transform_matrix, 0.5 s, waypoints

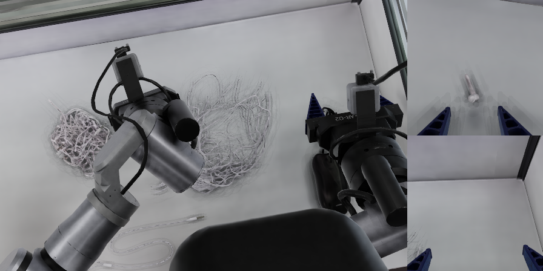R 339 -244 139, 81 0 -58, 0 -100 0, 83. L 419 84 26, 54 9 -83, 18 -98 0, 44. Camera 141 18 1122, 17 -3 -99, -18 -98 0
right matrix: 0.584 0.000 0.812 0.339 -0.002 -1.000 0.001 -0.244 0.812 -0.003 -0.584 0.139; gripper: 0.083
left matrix: 0.821 0.176 0.543 0.419 0.149 -0.984 0.094 0.084 0.552 0.003 -0.834 0.026; gripper: 0.044

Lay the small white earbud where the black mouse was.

right matrix: 0.583 0.002 0.812 0.339 -0.001 -1.000 0.003 -0.244 0.812 -0.003 -0.583 0.139; gripper: 0.084
left matrix: 0.821 0.175 0.544 0.428 0.142 -0.985 0.102 0.087 0.553 -0.007 -0.833 0.012; gripper: 0.000
